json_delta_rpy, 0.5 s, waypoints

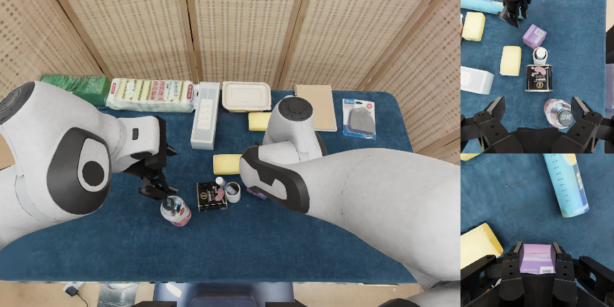R 508 -154 95, 0 0 -100, -44 -90 0, 36. L 413 110 293, 5 -41 -91, -99 -12 0, 85. Camera 222 -18 850, 39 -1 -92, 1 -100 2

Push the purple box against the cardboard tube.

{"right": {"position": {"x": -2.2, "y": 1.7, "z": -47.5}, "rotation": {"roll": 0.1, "pitch": 0.1, "yaw": -0.2}}, "left": {"position": {"x": 0.0, "y": -0.2, "z": 0.2}, "rotation": {"roll": -0.1, "pitch": -0.1, "yaw": -0.1}}}
